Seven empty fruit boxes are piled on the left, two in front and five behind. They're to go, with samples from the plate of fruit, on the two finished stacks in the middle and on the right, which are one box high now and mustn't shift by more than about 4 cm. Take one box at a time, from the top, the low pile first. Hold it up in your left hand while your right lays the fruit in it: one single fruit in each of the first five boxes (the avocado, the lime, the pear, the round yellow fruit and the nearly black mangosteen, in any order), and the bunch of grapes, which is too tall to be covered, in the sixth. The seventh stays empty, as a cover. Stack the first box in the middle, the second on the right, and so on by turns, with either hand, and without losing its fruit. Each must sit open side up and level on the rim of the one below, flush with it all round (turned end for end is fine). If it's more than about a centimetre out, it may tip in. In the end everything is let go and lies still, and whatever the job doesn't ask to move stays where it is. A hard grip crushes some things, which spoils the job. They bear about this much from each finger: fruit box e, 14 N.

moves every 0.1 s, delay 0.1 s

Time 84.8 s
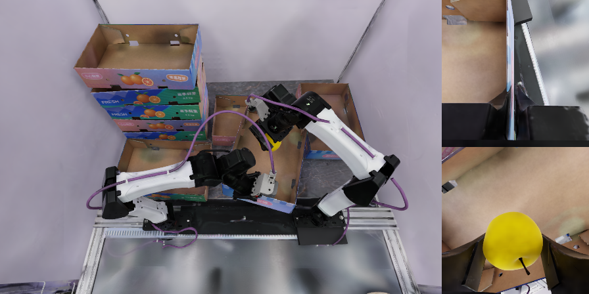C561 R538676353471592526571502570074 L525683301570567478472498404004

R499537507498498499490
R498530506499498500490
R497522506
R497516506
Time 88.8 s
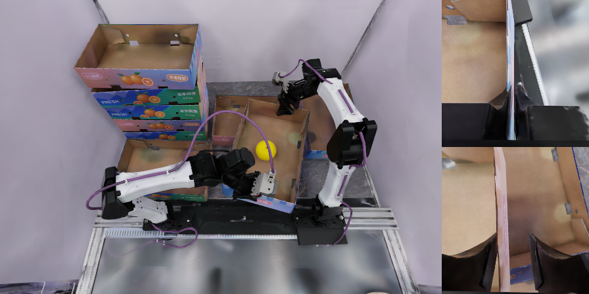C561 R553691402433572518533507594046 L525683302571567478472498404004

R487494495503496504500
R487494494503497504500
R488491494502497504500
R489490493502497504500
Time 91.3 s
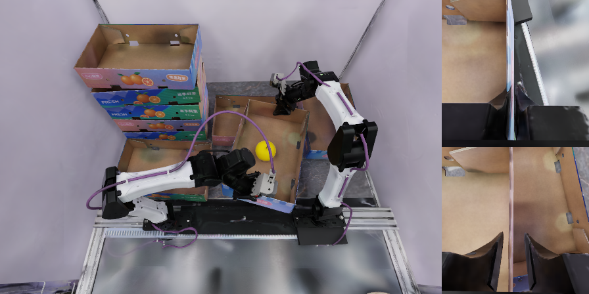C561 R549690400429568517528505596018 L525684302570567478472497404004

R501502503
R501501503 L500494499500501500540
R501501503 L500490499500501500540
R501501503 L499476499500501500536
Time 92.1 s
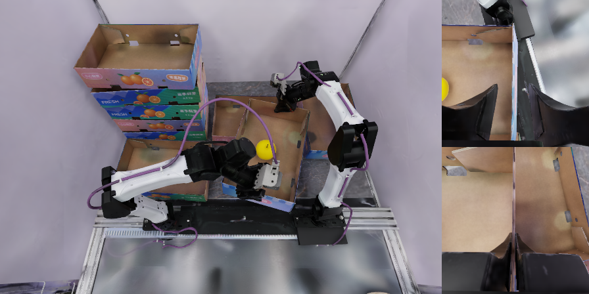C561 R550690401430569518529504596004 L529668303576561480473503404046

L479484493497500511500
R505499502499504500497 L475488494497497510500
R510499503499507500497 L471495496496494511500
R515499504499511499497 L464498495496492511500
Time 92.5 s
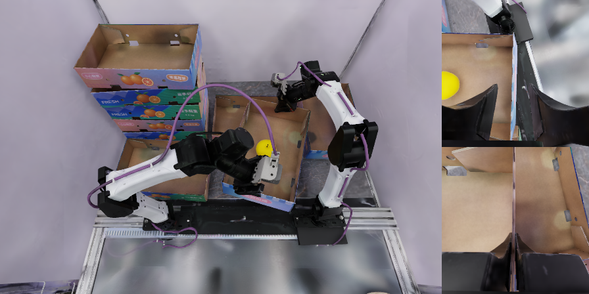C561 R550690401430569519530504595004 L526658303576562481474503404046

R519499503499514499497 L458491494496491509500
R522495502500517499497 L458498499496486507490
R523488503502519499497 L460507505496481505490
R525483505503521499497 L464521510496477506493
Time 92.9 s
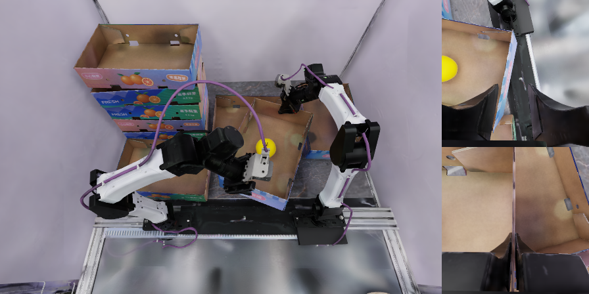C561 R556694402433570524541507591004 L518653303576563487482502402040

R526483506504522499497 L468533513496475508500
R527487506503523500497 L473535517496474507500
R527490506502524500497 L476533519496473505500
R527490507502524500497 L476533520497472504500
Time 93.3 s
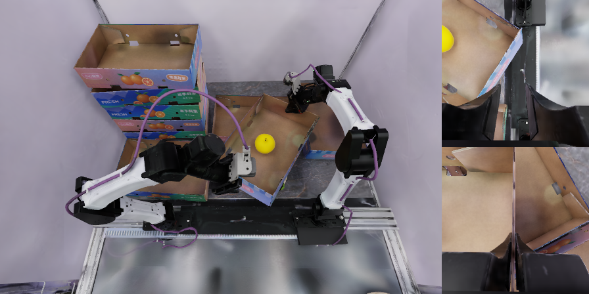C561 R564693403439571537557506582004 L508659306575566503503501400037

R527489508503524499497 L476533522497471503500
R527488508503525499497 L477534525498470502500
R527488508504525499497 L477537526497469503500
R526488509504525499497 L478538528498469502500
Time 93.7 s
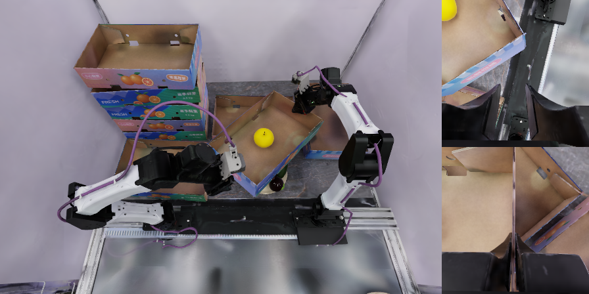C561 R572693404449572547573507569004 L502667312572566520526500404037

R525489509505525500497 L478537528498468502500
R524489510505525500497 L478538528498468502500
R523489510505526500497 L478537528498468502500
R520487512505526499497 L478538529498467502500
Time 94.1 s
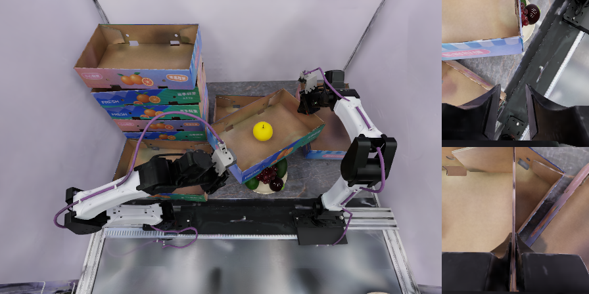C561 R578695404460573556585507552004 L496676319564567538551500414037

R518487513506525499497 L478539529499467502500
R514488513506525499497 L478539529499467502500
R510490513506524499497 L477538529499468501500
R507488514506524499497 L477537529500468501500
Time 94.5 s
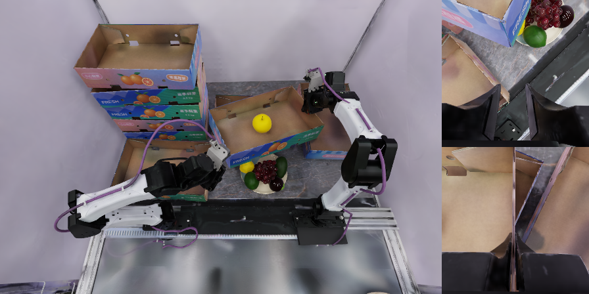C561 R584696406474574562594506533004 L490685327550568554573500432037

R502486515507524499497 L477537528500468501500
R499488515507522499497 L478536526500469501500
R499490515507521499497 L478536525500470502500
R501491513506517500497 L481529518500477502500
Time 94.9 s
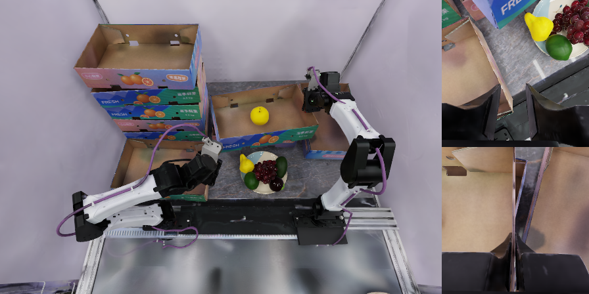C561 R585696408487574566599504515004 L486694335534568565589499454037

R501494512506515500497 L482526516500479502500
R500496512505513500497 L483524514500481502500
R498497512505511499497 L482526514500481503500
R496498511505509499497 L483525509499485505500
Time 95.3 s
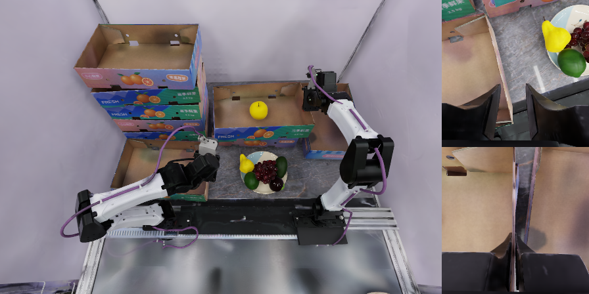C561 R585696409494573568600504504004 L483698340524567571596497471037

R497496511505507499497 L483522507499487505500
R497494511506507500497 L484520506499488504500
R497494511506506500497 L483520506499488504500
R496494511506506500497 L482522505499489505500
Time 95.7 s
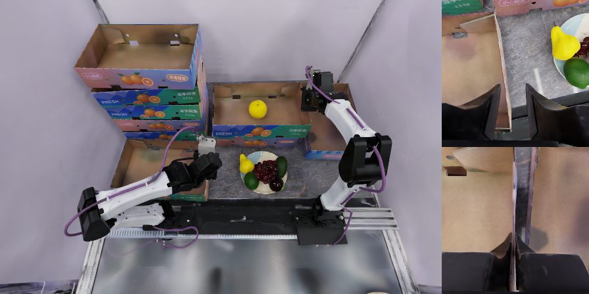C561 R585697409498573568600503500004 L482701342517567572598497480037

R495494511505505500497 L482521505499489505500
R495495511505505499497 L482522504499489506500
R496494511505505499497 L483519503499491506500
R497492510506504499497 L484517500499493506500
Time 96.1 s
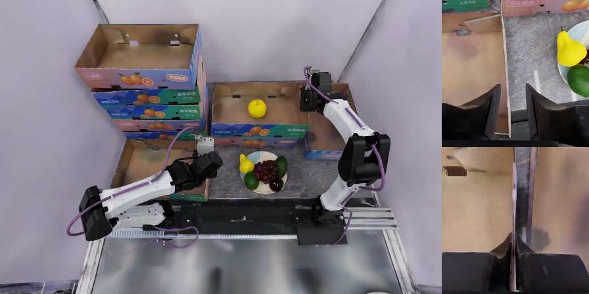C561 R584698410499574568600503498004 L481703344512567573599497486037

R497489510507504500497 L484515499499494506500
R497488510507503500497 L485514498499495506500
R497489510507503500497 L485514498499495506500
R498490508506503500497 L485515498499496506500
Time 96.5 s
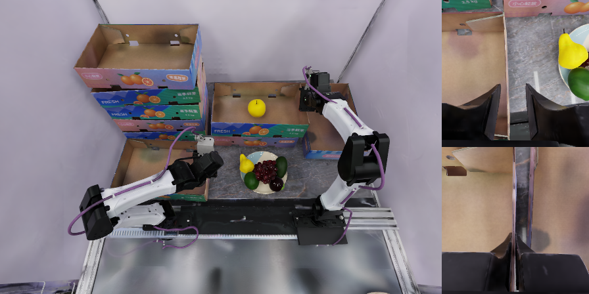C561 R584698411500573568600503496004 L481704345511567574599496489037

R499492506504502500497 L486513498499497506500
R500494503 L490509498499498504500
R501496501 L494503499499498503500
R500497500 L496502499
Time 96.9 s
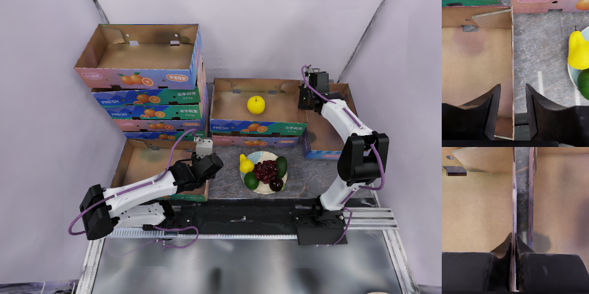C561 R584696412502570571600503494004 L478707344506567574600500492037

R500497500 L497502499
R500497500
R499497500
R499497500 L501498500
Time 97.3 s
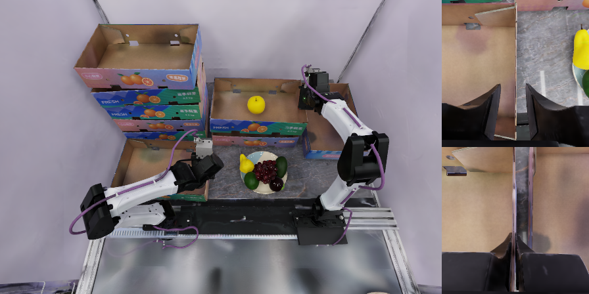C561 R584696412502570571600503494004 L477708344504568573600502493037

R500497500 L501498500
R500497500 L501498500
R499498500 L502497500
R500497500 L502497500
R500497500 L502497500
R500498500 L502497501
R500498500 L502497501
L502497501
L502497501
L502497501
R497505501501499499497 L502498500
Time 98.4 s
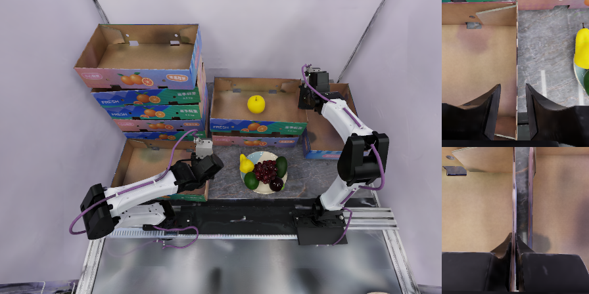C561 R584696413502570571600503494004 L477708344504569573600503493037

R494509502 L502498500
R494510502
R493514503502499498497
R496519502
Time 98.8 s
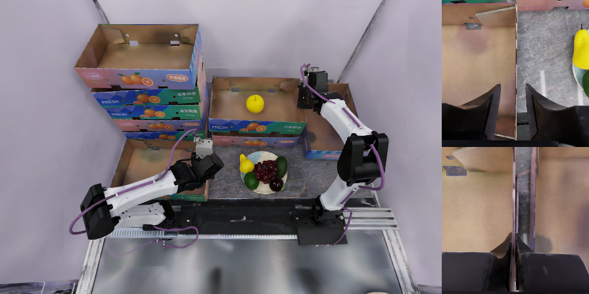C561 R582695413501569573600504496004 L477707344504568573600502493037

R497522501
R499520501
R500519501
R501522501
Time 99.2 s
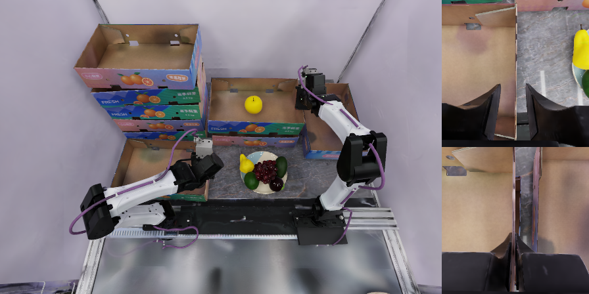C561 R581697414501567574600503496004 L477707344504568573600502493037

R501526499
R501526498
R501524499
R501521499
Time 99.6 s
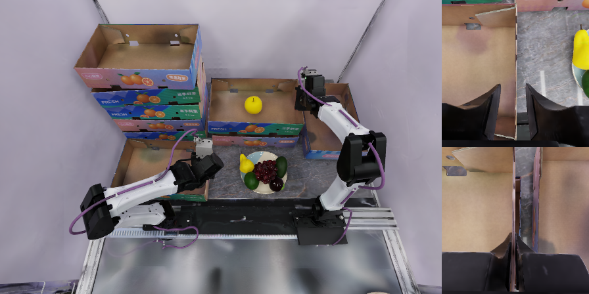C561 R581698414501567575600503496004 L477707344504568573600502493037

R501520499
R501521499
R501521498497500498497
R501520498497500498497
